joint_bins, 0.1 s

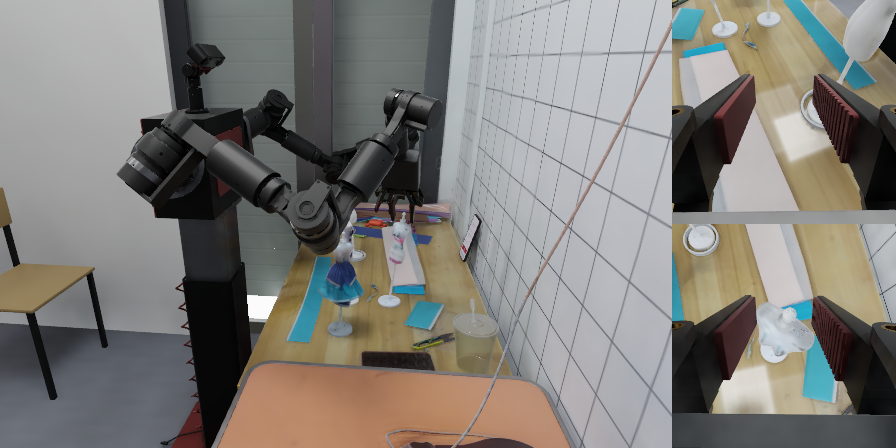R joints -38 55 87 -95 78 105 -22, 514 -108 263, 11 51 -85, 98 -22 -1, 43. L joints 38 69 -100 -61 -83 111 75, 468 253 164, -29 -77 -57, -94 35 0, 43. Camera 448 -1217 640, -9 93 -34, 99 10 0

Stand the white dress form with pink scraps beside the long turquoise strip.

128 128 128 130 128 128 126 75 128 128 128 128 128 128 128 133
